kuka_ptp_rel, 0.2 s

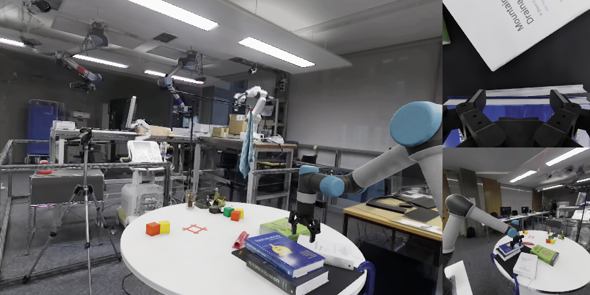R joints -199 -63 99 -126 -90 78, 619 -75 110, 0 0 -100, -99 13 0, 85. Camera 74 917 530, 74 -67 -6, -66 -75 7

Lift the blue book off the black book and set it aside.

PTP_REL {A1 0.04, A2 1.04, A3 0.51, A4 -1.54, A5 0.00, A6 0.04}
